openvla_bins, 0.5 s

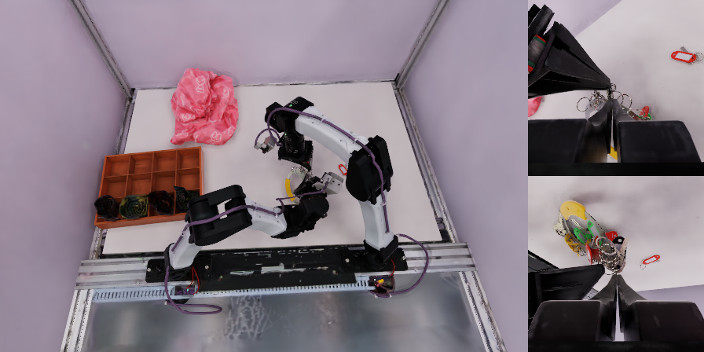R 141 -32 956, 14 51 85, 30 -84 45, 3. L 146 2 954, 25 -78 57, 85 46 25, 2. Camera 947, 0 -47 -89

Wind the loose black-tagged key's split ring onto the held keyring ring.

128 127 128 128 128 128 0 128 128 128 128 127 128 0
